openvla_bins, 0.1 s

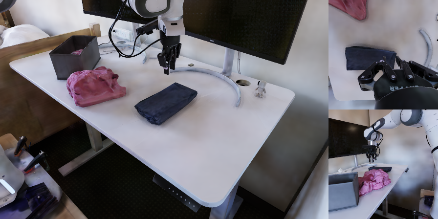R 22 -165 886, 0 76 65, 54 -55 64, 40. Camera 498, 0 -82 -58

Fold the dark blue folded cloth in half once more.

132 130 130 128 130 130 109
